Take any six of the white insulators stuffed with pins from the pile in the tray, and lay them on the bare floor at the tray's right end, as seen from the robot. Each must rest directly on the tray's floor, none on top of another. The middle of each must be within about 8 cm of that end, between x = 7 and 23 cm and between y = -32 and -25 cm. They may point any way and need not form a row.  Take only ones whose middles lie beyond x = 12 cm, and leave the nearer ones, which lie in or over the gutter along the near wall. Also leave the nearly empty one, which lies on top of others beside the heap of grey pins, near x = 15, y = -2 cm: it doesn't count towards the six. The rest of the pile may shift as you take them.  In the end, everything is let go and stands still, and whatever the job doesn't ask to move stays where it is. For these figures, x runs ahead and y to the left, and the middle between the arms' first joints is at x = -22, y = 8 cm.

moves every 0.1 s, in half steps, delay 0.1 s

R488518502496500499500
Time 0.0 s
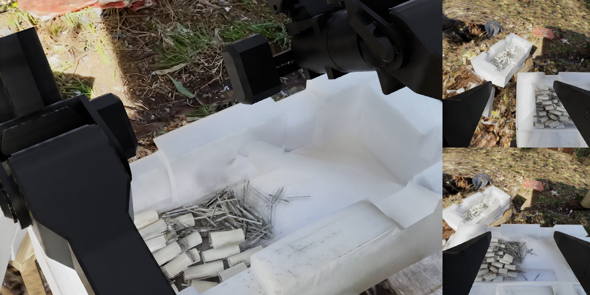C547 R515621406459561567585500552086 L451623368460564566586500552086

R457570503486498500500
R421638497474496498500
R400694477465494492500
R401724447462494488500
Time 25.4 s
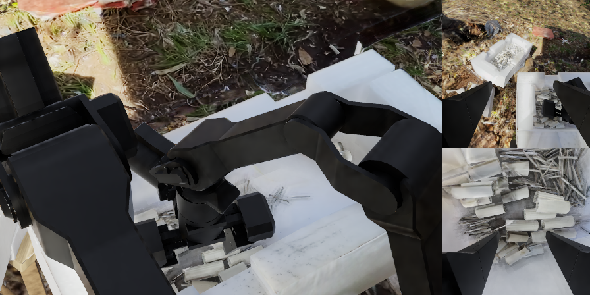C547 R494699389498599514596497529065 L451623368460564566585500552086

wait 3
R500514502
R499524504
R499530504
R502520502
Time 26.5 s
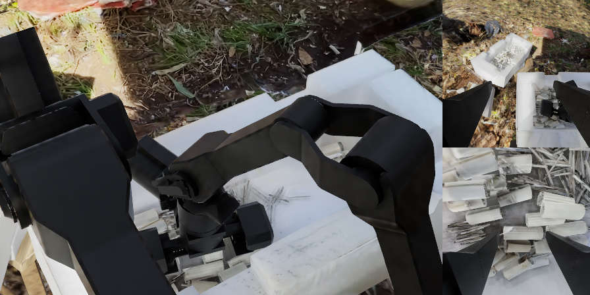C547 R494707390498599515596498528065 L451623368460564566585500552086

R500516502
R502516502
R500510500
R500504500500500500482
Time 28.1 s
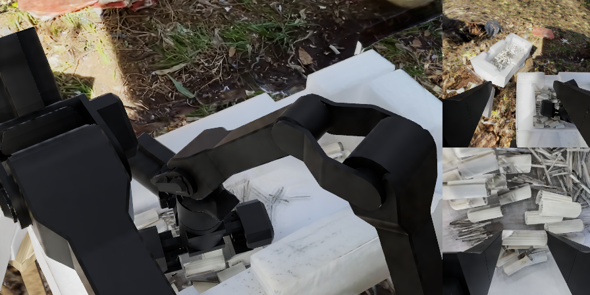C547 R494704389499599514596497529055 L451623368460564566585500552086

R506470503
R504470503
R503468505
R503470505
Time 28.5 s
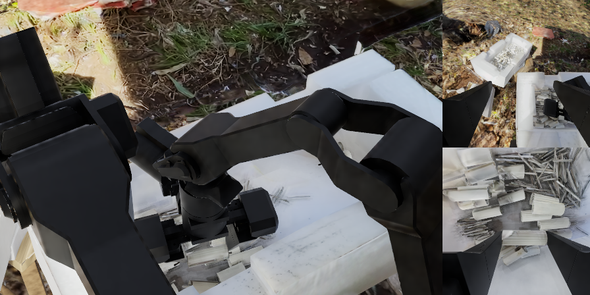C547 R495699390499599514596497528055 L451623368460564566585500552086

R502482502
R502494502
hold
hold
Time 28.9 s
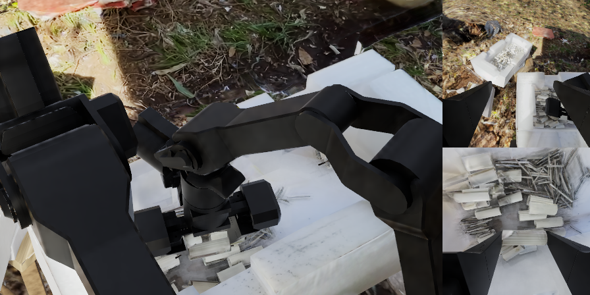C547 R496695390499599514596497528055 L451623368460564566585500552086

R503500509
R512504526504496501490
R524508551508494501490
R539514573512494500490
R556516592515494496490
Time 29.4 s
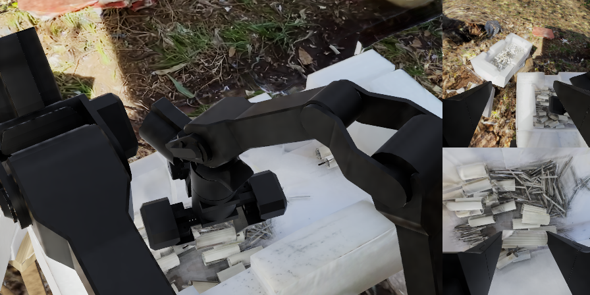C547 R498696395498599516595497530055 L451623368460564566585500552086

R574518603517492495490
R590518606517490493490
R604518604518492489490
R616516598518492487490
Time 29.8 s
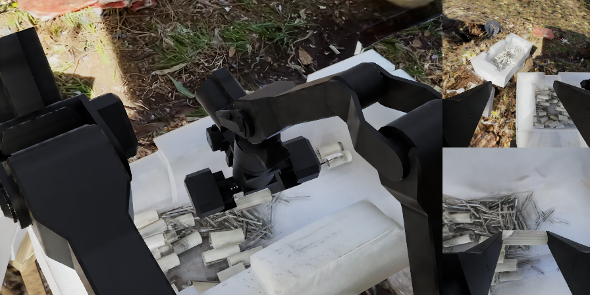C547 R514700417499596528593490536054 L451623368460564566585500552086

R621514589517492485490
R619512576515494482490
R614510559511496482490
R600510543509496483490
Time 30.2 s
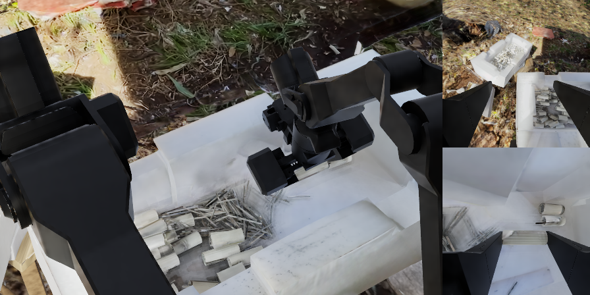C547 R535702433506592538590478538054 L451623368460564566585500552086

R576508529506496487490
R546504518505498493490
R517502505
hold
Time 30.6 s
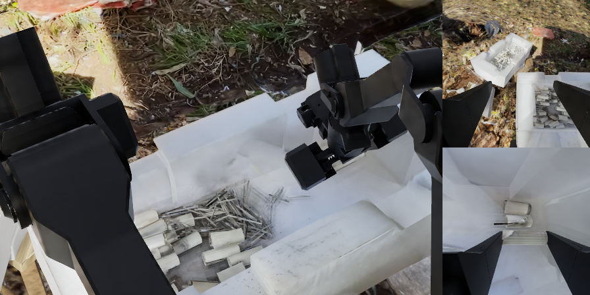C547 R551704440513589543587469539054 L451623368460564566585500552086

hold
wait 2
R500508502
R500516502
R500514500
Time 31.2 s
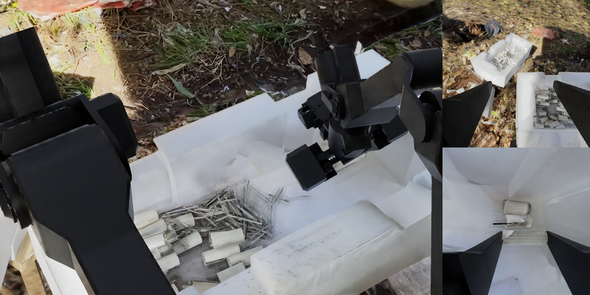C547 R551705440513589543587468539054 L451623368460564566585500552086

R502512498
R500510500
R500508500498500500514
R500504498498500500513
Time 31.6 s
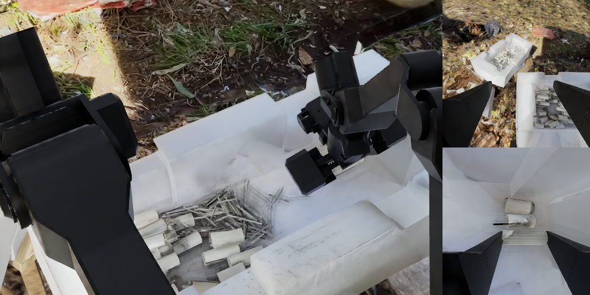C547 R551707440513589543587468539056 L451623368460564566585500552086

R502500500500500500509
hold
hold
hold
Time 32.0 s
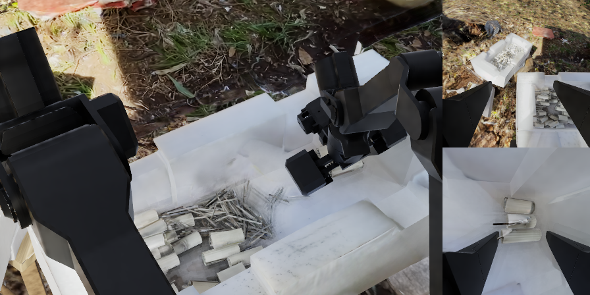C547 R552707440513589543587469539065 L451623368460564566585500552086

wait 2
R498490498
R497478493
R497476493
R499476494500500500484
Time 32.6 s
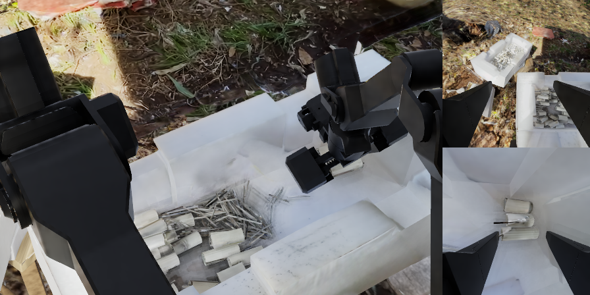C547 R551705439513589543587469539065 L451623368460564566585500552086

R499472494500500500484
R499480494500500500494
R498492498500502500507
hold
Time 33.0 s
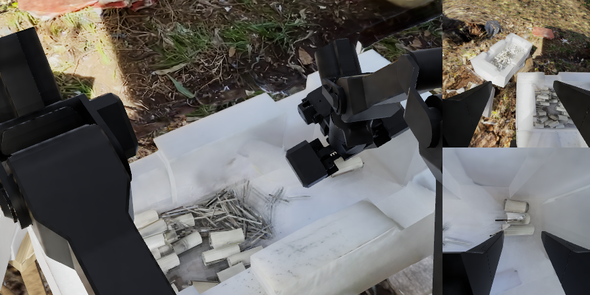C547 R551701438513589543586469539052 L451623368460564566585500552086

hold
hold
hold
R485502495500498502500
R439502486499496508500
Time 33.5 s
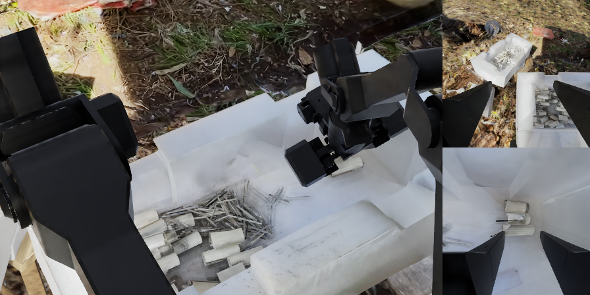C547 R551700438513589543587469539048 L451623368460564566585500552086

R380504466495492517500
R335502444494490523500
R311502416490488527500
R313502392486488526500
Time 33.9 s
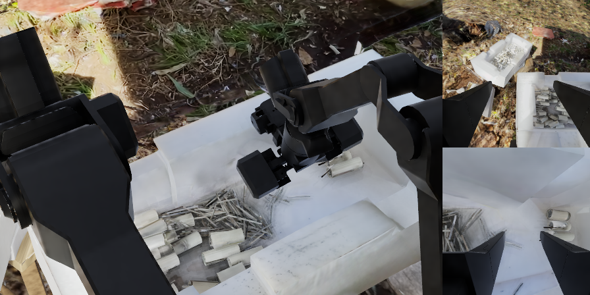C547 R526701430500592540587480544048 L451623368460564566585500552086

R327502378482490523500
R358500379483492519500
R395500398486494514500
R440500433490496509500
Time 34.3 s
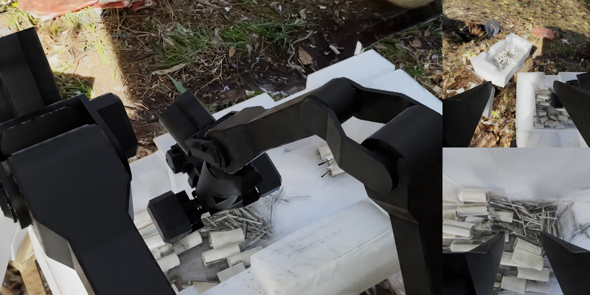C547 R494701407485594529586498551048 L451623368460564566585500552086

R479500470
R497498493
hold
hold
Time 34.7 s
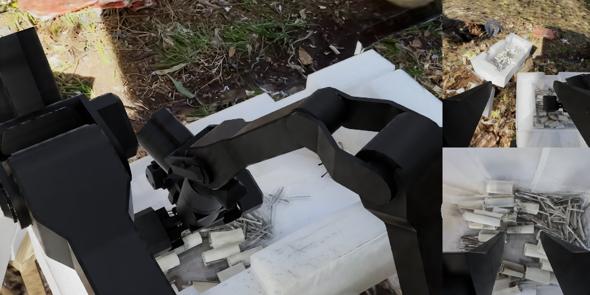C547 R489701401482595526585502552048 L451623368460564566585500552086

hold
R497510504
R495522505
R493528507
R495528507
R497518506
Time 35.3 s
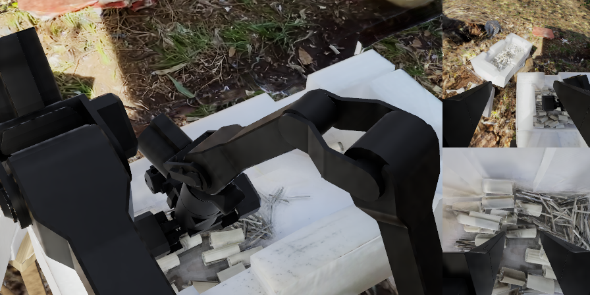C547 R488705402482595526586502552048 L451623368460564566585500552086

R497514504
R497518504
R497516504
R500508502
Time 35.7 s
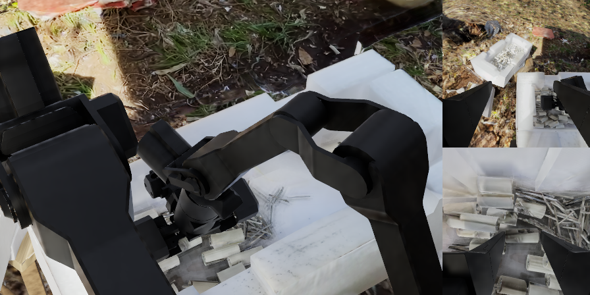C547 R487708403482595526586502552048 L451623368460564566585500552086

R500504500498500498484
R498502500500500500484
R498502500500500500490
R502502498500500500492
